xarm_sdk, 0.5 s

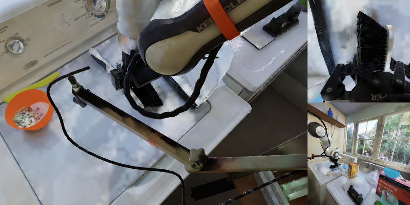R 528 -381 21, 12 5 -99, 95 29 13, 72. Camera 566 -62 533, -13 -44 -89, -96 28 0
arm.set_servo_cartesian([528.0, -380.9, 20.5, 172.5, -0.7, 107.1])
arm.set_gripper_position(725)

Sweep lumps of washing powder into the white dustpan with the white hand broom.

arm.set_servo_cartesian([489.9, -383.8, 131.0, 172.6, -1.3, 106.3])
arm.set_gripper_position(320)
